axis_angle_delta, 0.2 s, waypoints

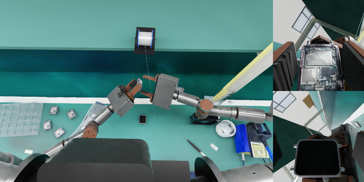R 384 -70 228, 40 91 -15, -63 16 -76, 70. L 375 -30 243, 62 -71 33, -74 -40 54, 40. Camera 32 -39 953, 40 1 -92, 2 -100 0

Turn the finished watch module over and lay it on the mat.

right position: -0.2 1.0 0.2; rotation: -0.56 -0.83 -0.04 0.7; gripper: 7.0
left position: 0.3 0.2 -0.2; rotation: -0.35 -0.36 0.86 0.4; gripper: 2.9
